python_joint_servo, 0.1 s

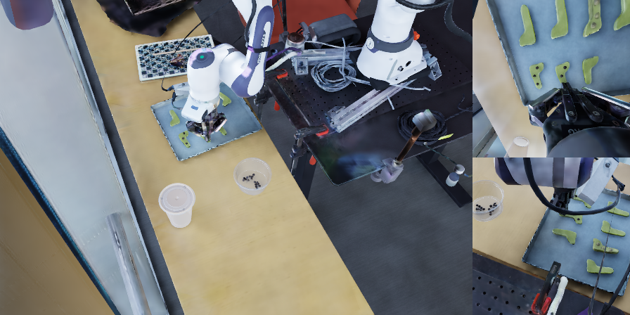R joints -22 53 14 -109 -34 159 -67, 580 -42 25, -1 0 -100, -100 6 1, 6. Camera 849 869 1241, -22 -54 -82, -93 38 0
arm.servo_j([-0.375, 0.928, 0.247, -1.910, -0.589, 2.777, -1.177])
arm.gripper.move(0.006)

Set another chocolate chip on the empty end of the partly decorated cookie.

arm.servo_j([-0.374, 0.931, 0.246, -1.908, -0.585, 2.779, -1.177])
arm.gripper.move(0.002)
